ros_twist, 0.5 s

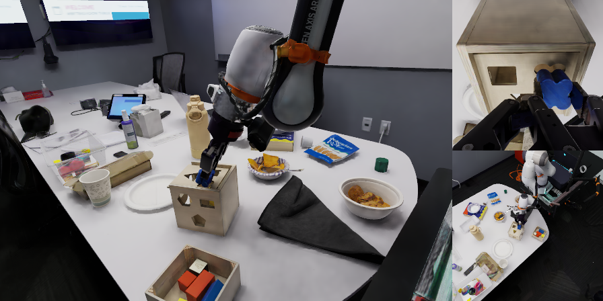R 522 218 172, 37 19 -91, -44 90 1, 36. Camera 68 550 483, 68 -60 -42, -68 -73 -8

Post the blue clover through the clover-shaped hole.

twist: {linear: {x: -0.013, y: -0.006, z: -0.006}, angular: {x: 0.00, y: 0.00, z: 0.00}}
gripper: {position: 0.001}
